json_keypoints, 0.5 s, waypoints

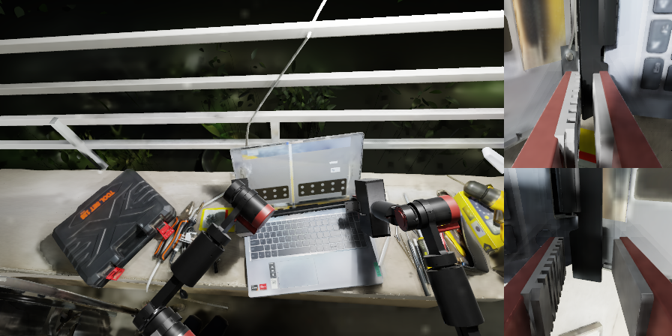R 628 -150 44, 50 9 -86, 84 16 51, 23. L 567 174 40, 21 5 -98, -96 -19 -21, 6. Camera 255 42 844, 51 15 -85, 10 -99 -11
{"right": {"points": [567.4, -161.1, 147.0, 609.6, -153.8, 32.9, 646.3, -147.0, 55.1]}, "left": {"points": [541.7, 169.0, 157.1, 554.2, 172.1, 37.1, 578.9, 176.8, 42.6]}}

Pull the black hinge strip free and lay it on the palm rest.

{"right": {"points": [554.2, -162.0, 136.0, 608.0, -151.5, 27.0, 642.5, -145.1, 53.6]}, "left": {"points": [541.4, 168.8, 157.2, 556.6, 172.6, 37.8, 575.8, 176.2, 42.0]}}
